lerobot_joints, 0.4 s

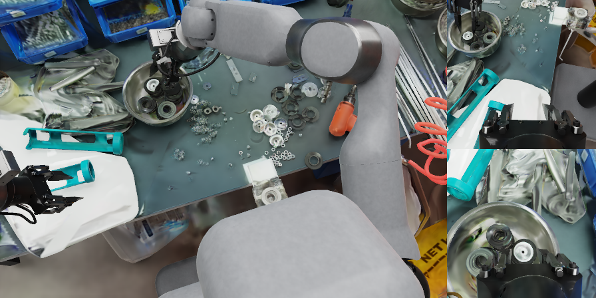R joints -129 -79 66 68 83 -8 -38, 611 36 56, 13 45 -88, 99 -1 14, 43. L joints 64 38 -22 -115 -71 11 54, 356 256 187, 10 -46 -88, -97 -23 1, 49. Camera 59 27 1076, 30 -10 -95, -31 -95 0
{"right_j1.pos": -129.4, "right_j2.pos": -79.3, "right_j3.pos": 66.1, "right_j4.pos": 68.4, "right_j5.pos": 82.6, "right_j6.pos": -7.7, "right_j7.pos": -38.3, "right_grip.pos": 49, "left_j1.pos": 63.5, "left_j2.pos": 37.7, "left_j3.pos": -22.0, "left_j4.pos": -115.3, "left_j5.pos": -70.9, "left_j6.pos": 11.4, "left_j7.pos": 53.9, "left_grip.pos": 56}

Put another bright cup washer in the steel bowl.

{"right_j1.pos": -129.0, "right_j2.pos": -78.5, "right_j3.pos": 67.1, "right_j4.pos": 68.9, "right_j5.pos": 81.8, "right_j6.pos": -8.4, "right_j7.pos": -38.8, "right_grip.pos": 50, "left_j1.pos": 63.5, "left_j2.pos": 37.7, "left_j3.pos": -22.0, "left_j4.pos": -115.3, "left_j5.pos": -70.9, "left_j6.pos": 11.4, "left_j7.pos": 53.9, "left_grip.pos": 57}
